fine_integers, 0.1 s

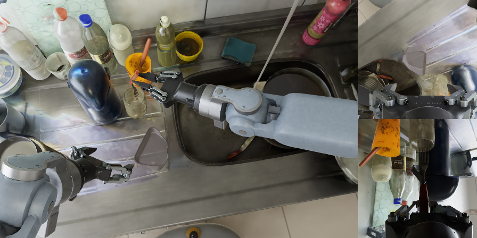R 556 102 414, 54 80 -26, -82 57 3, 19. L 369 180 394, 35 -34 -87, 52 84 -12, 103. Camera 195 53 1112, 32 -5 -95, -16 -99 0
55592,10175,41433,-8555,16883,6989,1893,36855,17985,39411,6965,25858,-3439,10261

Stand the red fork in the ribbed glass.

56034,10826,41839,-8585,16735,6891,0,36852,17982,39411,6965,25848,-3437,10290
